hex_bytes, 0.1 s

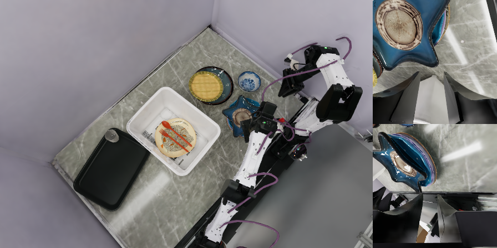R 454 978 466, -53 84 -10, 83 54 13, 26. L 263 980 276, 15 97 19, 19 16 -97, 42. Camera 1119, 0 95 30, 100 0 0

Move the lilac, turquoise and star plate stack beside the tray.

800800800800800800B288137FD8087F880881681C
